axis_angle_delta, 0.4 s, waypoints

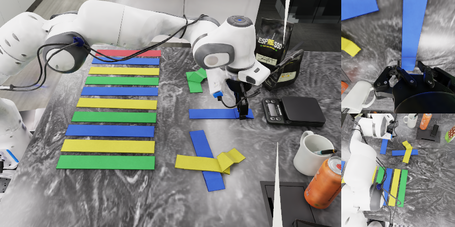R 825 -79 18, 19 -1 -98, 13 99 2, 65. Camera 472 -766 711, 11 71 -70, 99 -14 1

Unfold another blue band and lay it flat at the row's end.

position: -0.3 0.1 1.3; rotation: -1.00 0.05 -0.01 1.5; gripper: 6.7
